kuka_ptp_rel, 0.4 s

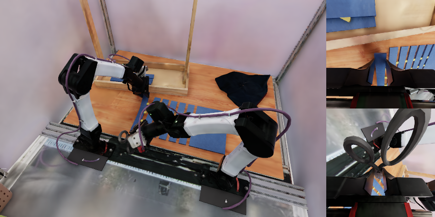R joints 78 84 45 4 -27 -72, 41 109 129, -30 82 -49, 42 57 70, 26. L joints -16 97 57 -19 7 -22, 354 172 41, 46 -26 -85, 1 -96 29, 35. Camera -325 -133 810, 61 18 -77, 28 -96 0

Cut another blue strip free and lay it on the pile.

R: PTP_REL {A1 -1.99, A2 0.71, A3 0.58, A4 -0.47, A5 -1.76, A6 -1.27}
R: GRIP(0.0)
L: PTP_REL {A1 0.05, A2 -0.08, A3 -0.39, A4 0.27, A5 0.16, A6 0.04}
L: GRIP(19.5)
